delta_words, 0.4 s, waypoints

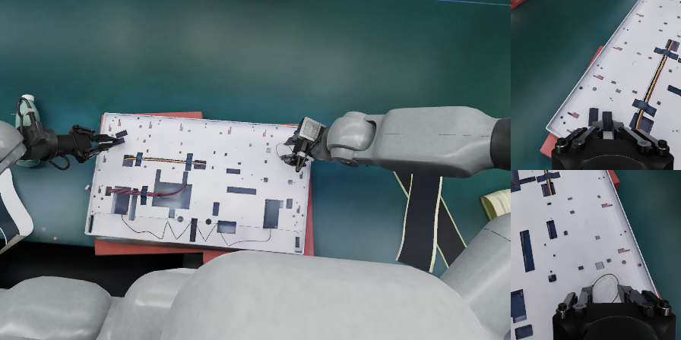R 76 971 276, -36 92 17, 33 -5 94, 38. L -372 973 301, 57 77 29, 40 5 -92, 14. Camera 1073, 0 97 22, 100 0 0

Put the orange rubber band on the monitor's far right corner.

R left 1 down 6 away 1 tipright 1 open 15 L right 1 down 7 near 1 tipaway 0 open 15
